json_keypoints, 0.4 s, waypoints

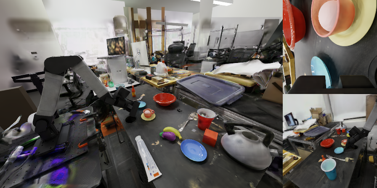R 480 50 28, 75 17 -64, -61 -20 -77, 1. Camera 267 -546 419, 39 82 -42, 88 -47 -9
{"arm": {"points": [389.5, 29.5, 104.4, 486.0, 52.1, 35.9, 473.4, 47.9, 19.9]}}

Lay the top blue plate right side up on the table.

{"arm": {"points": [389.3, 29.9, 98.6, 484.4, 53.2, 28.5, 472.0, 49.2, 13.3]}}
